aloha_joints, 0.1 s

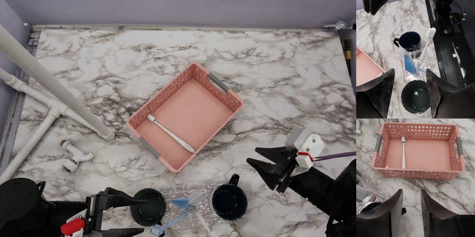R joints 8 48 39 -13 -39 -14, 260 -166 225, 62 73 -29, 76 -65 0, 26. L joints -30 43 41 -18 59 28, 131 76 257, -2 -98 -19, -98 5 -17, 46. Camera 148 0 756, 34 1 -94, 2 -100 0
[-0.530, 0.757, 0.717, -0.311, 1.033, 0.487, 0.54, 0.134, 0.836, 0.678, -0.224, -0.677, -0.252, 0.31]

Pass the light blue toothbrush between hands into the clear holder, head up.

done
